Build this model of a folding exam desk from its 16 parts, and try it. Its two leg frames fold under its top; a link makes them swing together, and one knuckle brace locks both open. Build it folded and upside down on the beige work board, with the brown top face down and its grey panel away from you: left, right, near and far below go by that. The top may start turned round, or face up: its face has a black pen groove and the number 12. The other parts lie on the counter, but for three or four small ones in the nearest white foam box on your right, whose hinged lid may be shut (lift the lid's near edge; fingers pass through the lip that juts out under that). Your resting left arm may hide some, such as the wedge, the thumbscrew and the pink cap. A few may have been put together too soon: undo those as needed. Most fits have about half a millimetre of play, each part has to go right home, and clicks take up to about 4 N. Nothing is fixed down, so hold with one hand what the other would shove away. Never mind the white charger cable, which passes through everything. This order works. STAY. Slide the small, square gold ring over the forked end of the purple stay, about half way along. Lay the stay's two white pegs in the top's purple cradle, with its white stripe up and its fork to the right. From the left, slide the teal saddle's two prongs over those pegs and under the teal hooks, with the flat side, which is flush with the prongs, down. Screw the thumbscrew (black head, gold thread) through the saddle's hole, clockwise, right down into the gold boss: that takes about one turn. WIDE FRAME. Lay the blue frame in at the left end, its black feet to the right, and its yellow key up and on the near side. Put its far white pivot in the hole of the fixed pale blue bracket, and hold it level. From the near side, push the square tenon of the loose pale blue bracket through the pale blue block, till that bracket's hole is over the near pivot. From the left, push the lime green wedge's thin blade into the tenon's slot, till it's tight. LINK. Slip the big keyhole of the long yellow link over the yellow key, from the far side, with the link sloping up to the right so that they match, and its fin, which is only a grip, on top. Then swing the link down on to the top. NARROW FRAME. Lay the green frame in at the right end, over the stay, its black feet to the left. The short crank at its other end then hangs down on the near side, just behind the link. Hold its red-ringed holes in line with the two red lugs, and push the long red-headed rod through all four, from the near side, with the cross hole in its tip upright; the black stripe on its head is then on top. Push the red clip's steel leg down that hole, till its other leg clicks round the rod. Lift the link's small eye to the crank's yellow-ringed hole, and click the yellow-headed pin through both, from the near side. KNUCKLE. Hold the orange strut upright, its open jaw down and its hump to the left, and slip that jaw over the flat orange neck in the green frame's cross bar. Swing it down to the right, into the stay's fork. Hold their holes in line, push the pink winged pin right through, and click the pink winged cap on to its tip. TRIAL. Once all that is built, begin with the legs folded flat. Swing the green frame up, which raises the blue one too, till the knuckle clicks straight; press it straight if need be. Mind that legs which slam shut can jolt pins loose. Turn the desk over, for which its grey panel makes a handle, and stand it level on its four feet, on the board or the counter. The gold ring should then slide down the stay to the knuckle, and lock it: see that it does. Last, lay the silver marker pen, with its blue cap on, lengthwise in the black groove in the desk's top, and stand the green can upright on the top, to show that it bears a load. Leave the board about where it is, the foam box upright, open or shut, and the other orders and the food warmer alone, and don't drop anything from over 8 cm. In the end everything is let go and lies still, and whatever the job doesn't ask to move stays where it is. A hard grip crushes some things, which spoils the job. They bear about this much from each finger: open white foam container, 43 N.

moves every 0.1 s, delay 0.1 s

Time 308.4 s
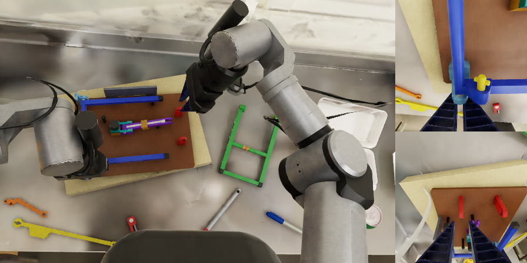C570 R516692332474597497513500401027e569624279 L459706287500600498599500512010e401620266

hold
R498506500500501500495
R497511500500501500495
R498513499
R500510499
R500509500
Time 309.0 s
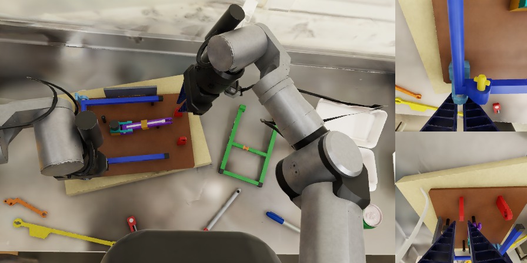C570 R514696332474596497512500401022e568626279 L459706287500600498599500512010e401620266

R500508500
R500508500
R500508500
R500507499
R501504499
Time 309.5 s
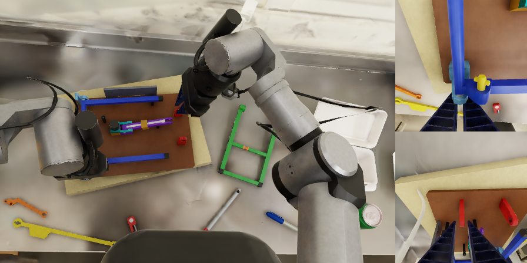C570 R513699332474596497512500401022e567627279 L459706287500600498599500512010e401620266

R501502500
hold
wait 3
R501501500500500500477
R500501500500500500477
R500501500500500500490
